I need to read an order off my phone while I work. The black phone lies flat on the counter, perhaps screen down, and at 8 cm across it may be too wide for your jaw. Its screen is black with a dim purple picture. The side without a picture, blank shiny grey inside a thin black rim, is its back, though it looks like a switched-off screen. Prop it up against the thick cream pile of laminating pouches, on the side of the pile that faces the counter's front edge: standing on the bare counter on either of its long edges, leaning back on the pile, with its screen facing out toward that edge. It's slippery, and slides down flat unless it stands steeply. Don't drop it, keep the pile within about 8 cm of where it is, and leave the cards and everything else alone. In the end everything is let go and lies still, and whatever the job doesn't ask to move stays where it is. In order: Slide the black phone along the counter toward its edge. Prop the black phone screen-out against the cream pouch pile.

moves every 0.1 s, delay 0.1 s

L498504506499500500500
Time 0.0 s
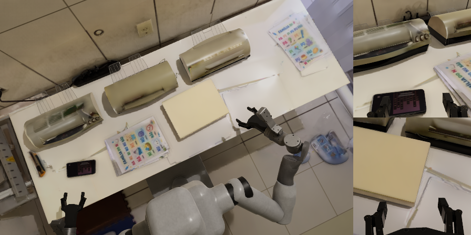C581 R576769296442558557569498572072e612763185 L381774204496527596600497505072e452758100

L496507512498500499500
L492516526495499499500
L488524536493498499500
L488531544491499498500
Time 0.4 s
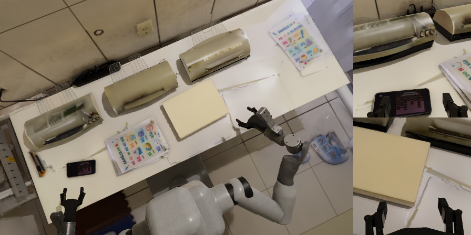C581 R576769296442558557569498572072e612763185 L377781213494534594600496508072e443760102

L486537547489499499500
L487542543487499500500
L488545538486498501500
L490540528489498502500
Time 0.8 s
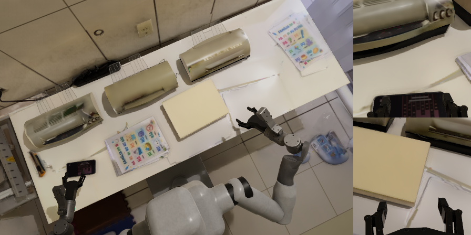C581 R576769296442558557569498572072e612763185 L370798230490551585599498513072e426761108

L493535521492499501500
L497524511495500500500
L499514505
L499506502
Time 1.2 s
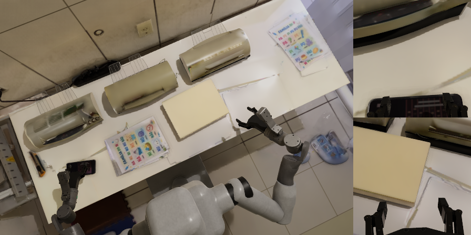C581 R576769296442558557569498572072e612763185 L369809235490557581599499513072e418762113

hold
hold
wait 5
L500500505499500500500
L499501509
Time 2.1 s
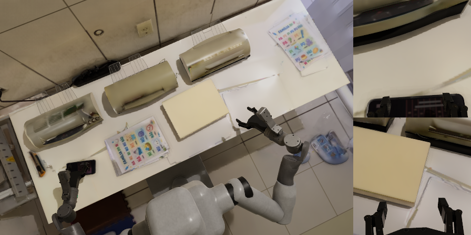C581 R576769296442558557569498572072e612763185 L368809236489558581599500513072e416762114

L499503516497500500500
L499506521496500499500
L500507520
L499510514
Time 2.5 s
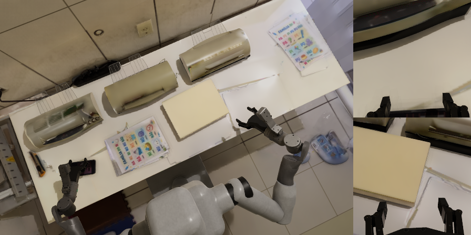C581 R576769296442558557569498572072e612763185 L368811243489561579599500513072e411763119

L500509508
L501506506
L501503503
hold
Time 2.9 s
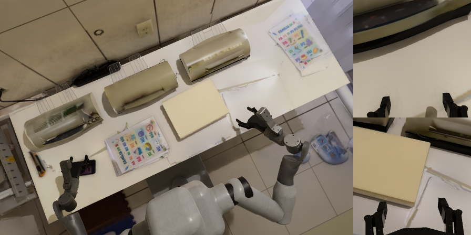C581 R576769296442558557569498572072e612763185 L368814245490561579599500513072e409763121

hold
hold
L500502500
L500504500
L500505500
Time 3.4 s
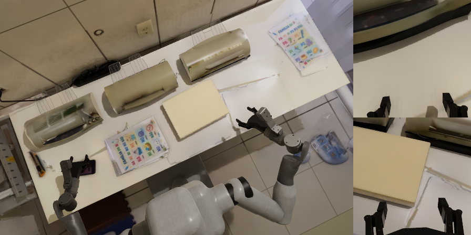C581 R576769296442558557569498572072e612763185 L368815245490561579599500513072e409763122

L500504500
L500504500
L500505500
L500505500
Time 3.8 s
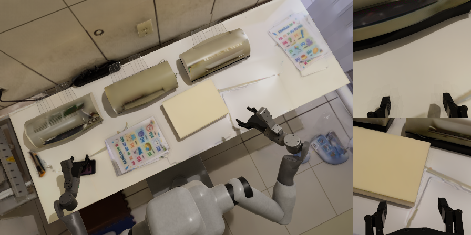C581 R576769296442558557569498572072e612763185 L368816245490561579599500513072e409764122

L500504499
L500504499
L500505499
L501506500
